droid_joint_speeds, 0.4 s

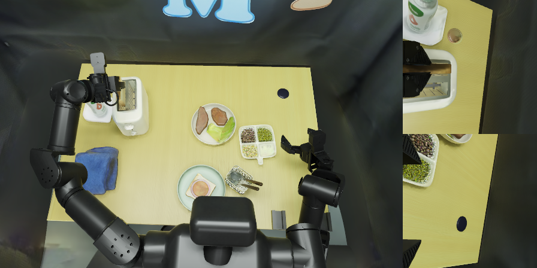R joints 5 -14 -20 -140 12 73 49, 481 -329 132, 78 24 -58, 29 -96 1, 108. L joints -86 55 -60 -64 115 71 46, 633 414 221, 49 8 -87, 14 -99 -1, 10. Camera 14 31 1256, 37 2 -93, 3 -100 -1

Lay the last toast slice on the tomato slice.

[0.00, 0.00, 0.00, 0.00, 0.00, 0.00, 0.00, 0.00, -0.28, 0.01, 0.04, 0.14, 0.65, 0.30, 0.43, 0.94]
